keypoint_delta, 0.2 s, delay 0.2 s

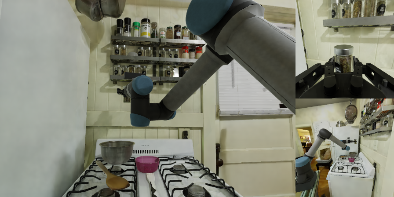R -115 -102 826, -34 0 94, 94 0 34, 41. Camera 277, 0 -9 100, 100 -1 0

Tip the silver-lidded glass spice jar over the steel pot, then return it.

R467569449538500514462500486
